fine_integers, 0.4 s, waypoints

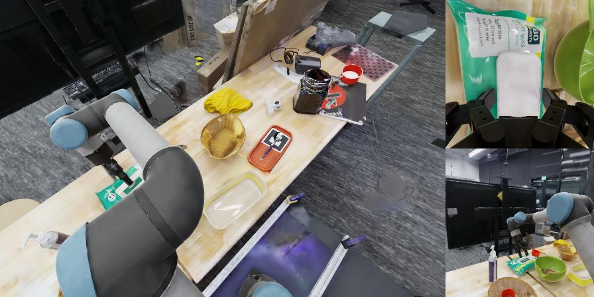R 606 -41 66, -55 6 -83, -83 8 56, 66. Camera 146 2 771, 29 -42 -86, -83 -56 0
60618,-4089,6582,18022,-19850,-6067,6578

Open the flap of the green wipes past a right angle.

60140,-4049,6595,20199,-22233,-2212,6618
